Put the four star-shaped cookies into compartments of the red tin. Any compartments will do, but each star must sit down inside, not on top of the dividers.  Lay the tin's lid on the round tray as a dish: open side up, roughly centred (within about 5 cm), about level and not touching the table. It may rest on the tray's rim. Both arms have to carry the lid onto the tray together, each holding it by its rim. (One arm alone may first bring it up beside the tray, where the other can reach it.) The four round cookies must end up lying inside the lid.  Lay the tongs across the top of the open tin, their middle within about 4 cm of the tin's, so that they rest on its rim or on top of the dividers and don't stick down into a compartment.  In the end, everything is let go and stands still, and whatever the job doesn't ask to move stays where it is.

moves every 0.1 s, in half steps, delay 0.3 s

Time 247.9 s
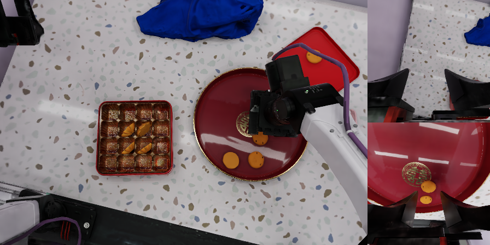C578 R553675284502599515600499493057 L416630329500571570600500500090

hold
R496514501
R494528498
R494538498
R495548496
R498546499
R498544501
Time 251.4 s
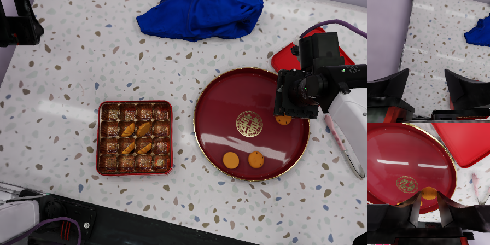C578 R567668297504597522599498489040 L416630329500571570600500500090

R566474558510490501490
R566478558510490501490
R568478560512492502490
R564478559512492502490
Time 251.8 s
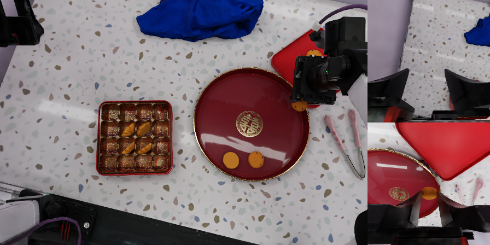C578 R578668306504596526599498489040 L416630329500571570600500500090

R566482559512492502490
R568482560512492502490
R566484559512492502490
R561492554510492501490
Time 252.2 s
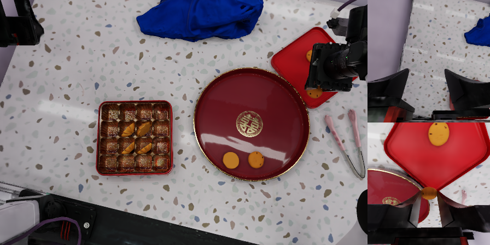C578 R588668315505595530599499489040 L416630329500571570600500500089

R554498543508492500490
R543498536506492502490
R536496532506492502490
R528488525506494502490
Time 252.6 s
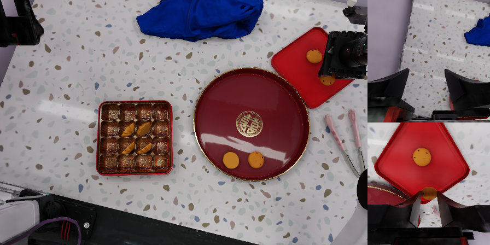C578 R598671324505594534599499490040 L416630329500571570600500500089

R520488516506494502490
R512490510504494501490
R508490509504494501490
R508492509506494502490
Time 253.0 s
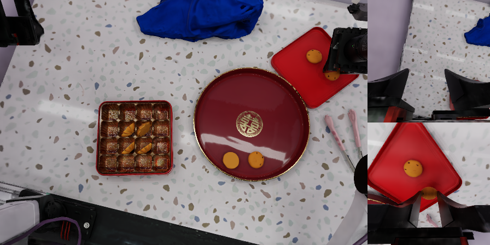C578 R602675327505594534600499490040 L416630329500571570600500500089

R509492511506496502490
R509494513508496502490
R509498511508496502490
R509496511508496502490
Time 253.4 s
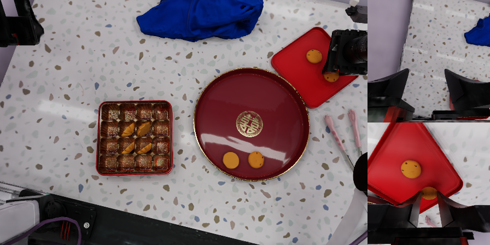C578 R603677327504594533600499491040 L416630329500571570600500500089

R510494509506496502490
R508490509506496502490
R508488507506496502490
R508486509506496502490
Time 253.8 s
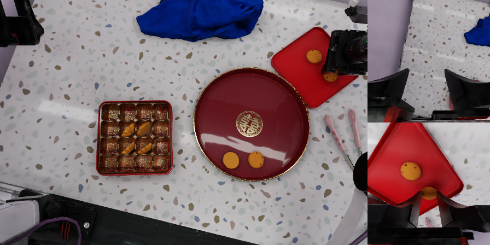C578 R603678328504594534600499491040 L416630329500571570600500500089

R508486509506496502490
R507486506
R504486507
R502486507
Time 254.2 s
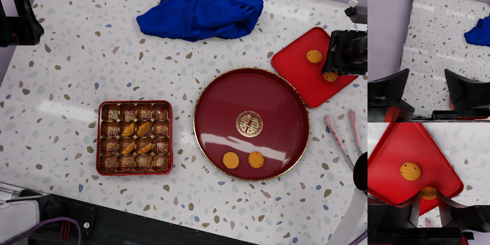C578 R603678328503594534600500492040 L416630329500571570600500500089

R500486508
R500486508
R500488506
R499494502
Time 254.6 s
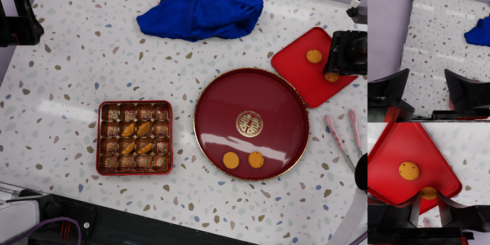C578 R604678328502594535600500493040 L416630329500571570600500500089

hold
hold
R500508500
R499520502500502500490
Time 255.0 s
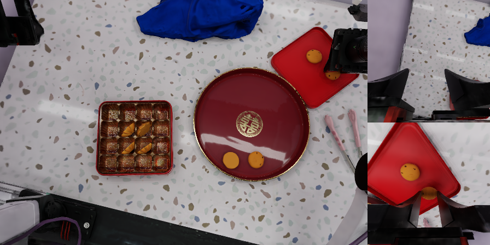C578 R604677329502593536600500493040 L416630329500571570600500500089

R499520502
R499518498
R498520491496502501514
R497520489494502500510
R497520489494502500508
R497522489494502500500
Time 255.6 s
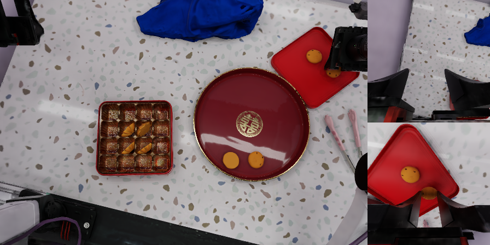C578 R604677330503592538600500493041 L416630329500571570600500500089

R497522489494502500500
R497522489494502500500
R497520489
R501496490
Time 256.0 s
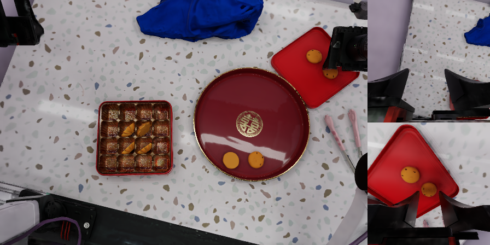C578 R604677330503592538600500493050 L416630329500571570600500500089

R502472494
R495442488
R486416483
R468418461498508501500
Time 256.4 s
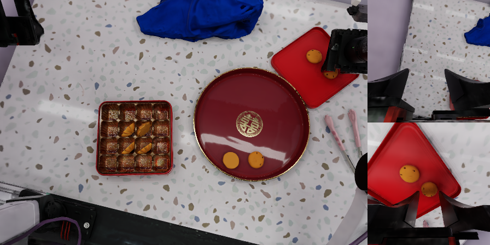C578 R604678329502593536600500493050 L416630329500571570600500500089

R451422441495516503500
R436420429496520501500
R430422427498524501507
R431432429500526500507
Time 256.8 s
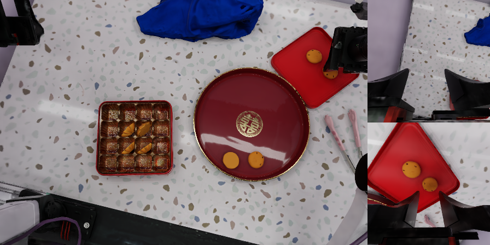C578 R602674325502594533600501490050 L416630329500571570600500500089

R438448429498530501506
R462460453500524500500
R463462457502526499500
R456464451501526498500
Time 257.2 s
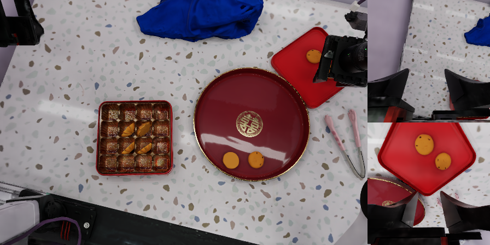C578 R590667313504596528598502481057 L416630329500571570600500500089

R445466433498530499500
R455460455502522499500
R456460453502524499500
R457466447501526498500
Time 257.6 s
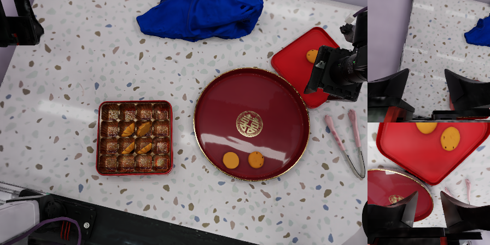C578 R583666305506597524595502470057 L416630329500571570600500500089

R449474428496530499500
R458472446498522499500
R458472446498524499500
R458476439496526499500
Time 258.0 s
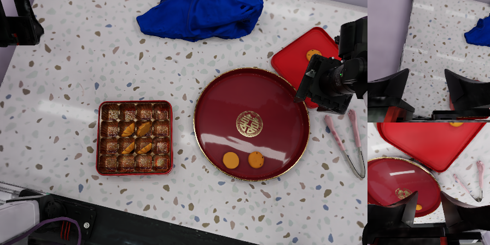C578 R576664298508597522592502460057 L416630329500571570600500500089

R449484420492530500500
R459482435494524498500
R460482438494524498500
R463490437494528498500
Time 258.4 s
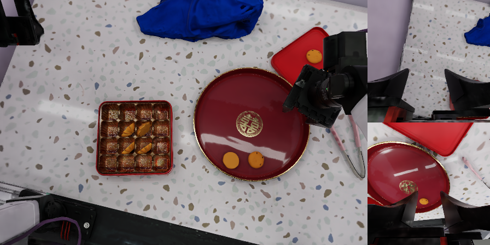C578 R568663290509598519587502452057 L416630329500571570600500500089

R453498419490530499500
R461494434492524498500
R466500440495520496500
R472508446497518497500
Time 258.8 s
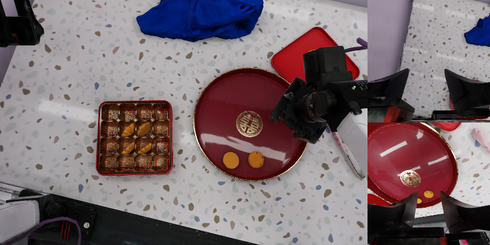C578 R560664282509598516582502443057 L416630329500571570600500500089

R472518441497516497500
R471514452499512496500
R481502473503510497500
R491504489506508495500
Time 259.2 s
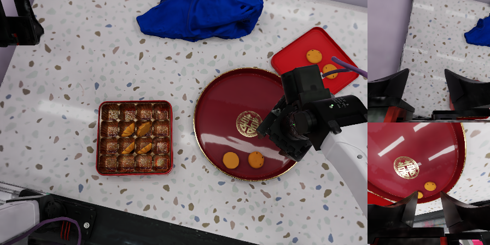C578 R554667273510599510578499437057 L416630329500571570600500500089

R500508494506506495500
R502512494506504495500
R502510494506502495500
R501508496506502495500
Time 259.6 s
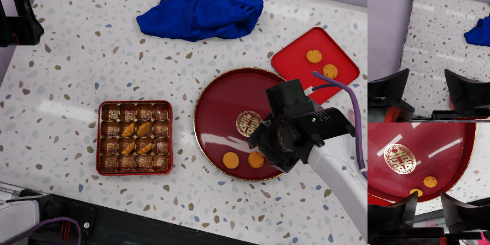C578 R551670270510599510576499434057 L416630329500571570600500500089

R501506496506502495500
R501506496504500495500
R502506494
R503502497
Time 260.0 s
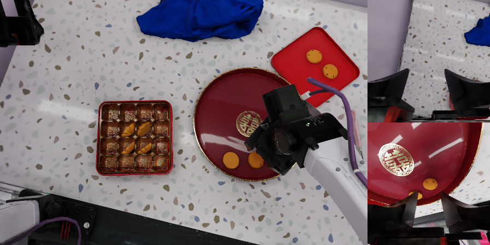C578 R550673269510599510575499434057 L416630329500571570600500500089

R506500495
R506496495
R506496493
R506496493
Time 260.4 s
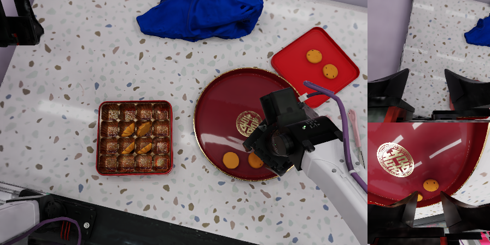C578 R549675269510599511575500434057 L416630329500571570600500500089

R506496493
R506494495
R506494493
R504494495
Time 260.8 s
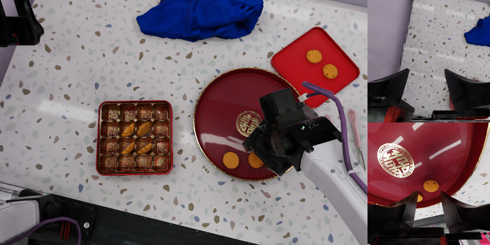C578 R550675269511599512575499434057 L416630329500571570600500500089

R501496496
R499498496
R499500496
R499500496
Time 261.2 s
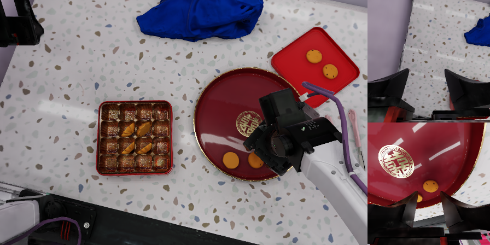C578 R550674269512598513575500434057 L416630329500571570600500500089

hold
hold
hold
hold
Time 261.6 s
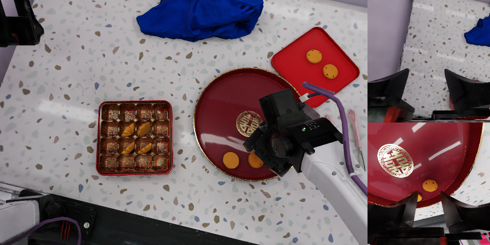C578 R550674269512598512575499434057 L416630329500571570600500500089

R500516500
R503530497
R502538499
R500540506
R497532516
R497534518
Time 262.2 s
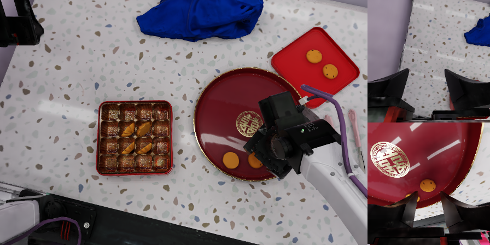C578 R551677266513599509575496434057 L416630329500571570600500500089

R498532514
R498530512
R499526510
R499522510
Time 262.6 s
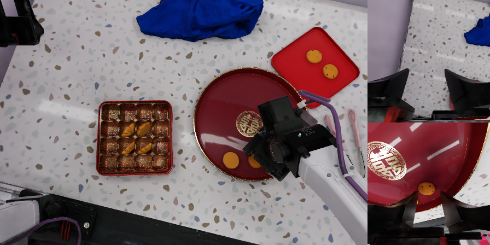C578 R551679266513599511575498434057 L416630329500571570600500500089

R499520510500500500492
R500518508500500500492
R500518506499500502494
R500518506
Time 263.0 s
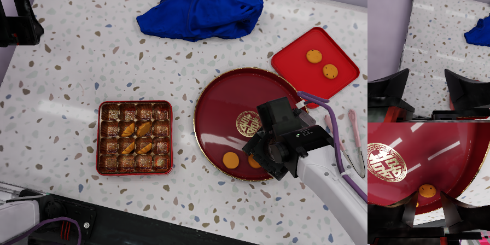C578 R551680267512598512575499434055 L416630329500571570600500500089

R501516504
R499514504
R499514504498500499481
R499514504498500499481
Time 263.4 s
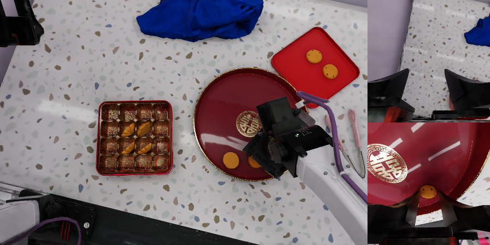C578 R551681267512598512575499434049 L416630329500571570600500500089

R501514502498500499486
R501514502498500499490
R501514502498500499490
R501512502498500499490
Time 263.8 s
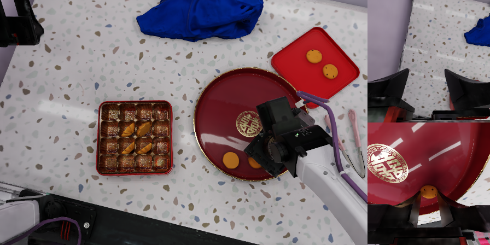C578 R550681267512598513575500434041 L416630329500571570600500500089

R503486503
R503458503
R514428529501496498490
R526398558502490499490
R538406580507482498490
R548432577506474495490
R547462560500468494490
